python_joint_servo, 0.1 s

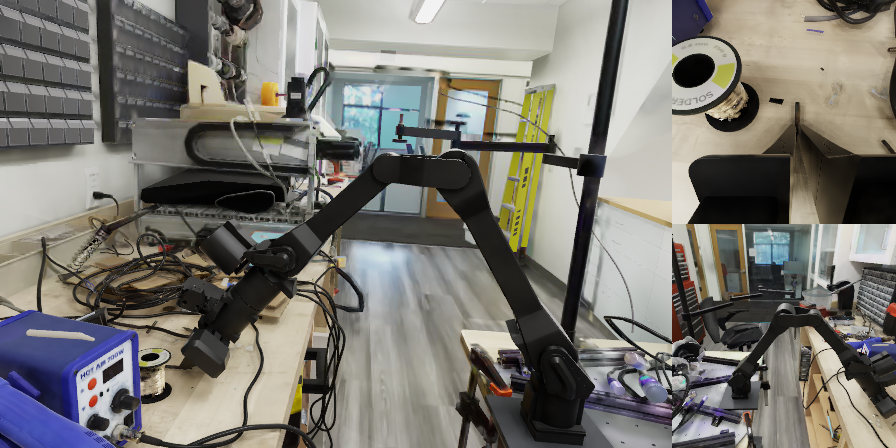R joints -9 123 78 -5 -9 -11, 527 -58 14, 64 6 -76, 9 -100 0, 2. Camera 285 562 381, 4 -98 -21, -100 -6 6
arm.servo_j([-0.162, 2.154, 1.355, -0.085, -0.162, -0.200])
arm.gripper.move(0.002)

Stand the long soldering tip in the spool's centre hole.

arm.servo_j([-0.160, 2.105, 1.402, -0.188, -0.162, -0.200])
arm.gripper.move(0.000)
